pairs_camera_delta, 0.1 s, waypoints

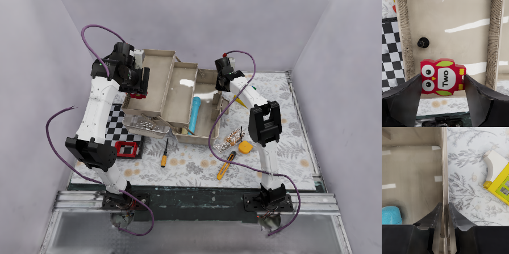R 159 -204 1095, 6 -21 98, 99 15 -3, 10. L -212 -146 858, 10 -6 99, 99 12 -9, 60. Camera 947, -2 -52 -86

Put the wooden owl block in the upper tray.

R: position x=+29 y=+9 z=+6 rotation rx=-1.9 ry=+6.9 rz=+0.3 grip=-10 | L: position x=+23 y=-10 z=+21 rotation rx=+3.7 ry=+0.6 rz=-1.0 grip=-41
